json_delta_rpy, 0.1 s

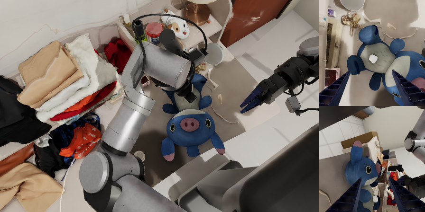R 198 -131 193, -9 96 -26, 23 28 93, 59. L 382 -5 192, 4 -40 -91, -100 -9 0, 91. Camera 172 228 854, 27 -18 -94, -55 -83 0

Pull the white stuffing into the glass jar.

{"right": {"grip": 0.58}, "left": {"position": {"x": -1.1, "y": -0.2, "z": -2.2}, "grip": 0.47}}
